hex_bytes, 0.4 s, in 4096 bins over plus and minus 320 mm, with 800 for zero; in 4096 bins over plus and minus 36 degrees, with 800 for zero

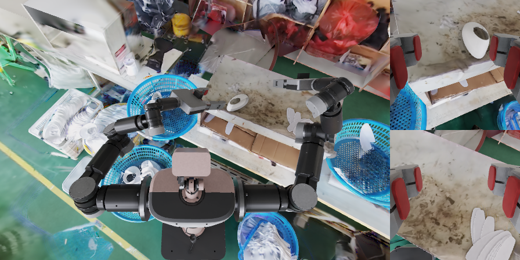R 457 832 708, 0 75 67, 100 0 -1, 106. L 103 931 693, 65 56 52, 65 -6 -76, 106. Camera 1028, 0 88 47, 100 0 0

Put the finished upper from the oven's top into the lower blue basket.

80080080080080080000E8B69859E67479B2968000
